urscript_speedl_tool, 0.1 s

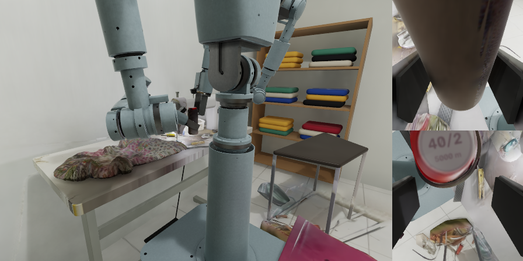R 14 155 911, -16 99 -4, -30 -1 95, 66. L -14 221 895, 72 50 48, 55 0 -84, 49. Camera 343, 0 26 96, 100 0 0

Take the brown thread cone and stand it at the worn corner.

speedl(in_tool([-0.154, 0.154, 0.104, -0.22, 0.72, 0.65]), a=5) # right
rq_move(111) # right
speedl(in_tool([-0.023, -0.002, -0.095, 0.04, 0.02, -0.06]), a=5) # left
rq_move(183) # left
